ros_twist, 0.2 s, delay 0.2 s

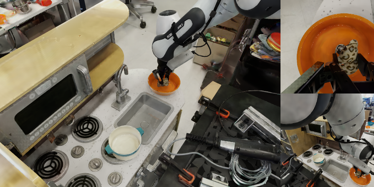R 612 -278 119, -6 2 -100, 18 98 1, 37. Camera 236 403 867, 41 -53 -74, -79 -61 0

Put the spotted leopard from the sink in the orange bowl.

twist: {linear: {x: 0.003, y: -0.001, z: -0.021}, angular: {x: 0.00, y: 0.00, z: 0.00}}
gripper: {position: 0.000}
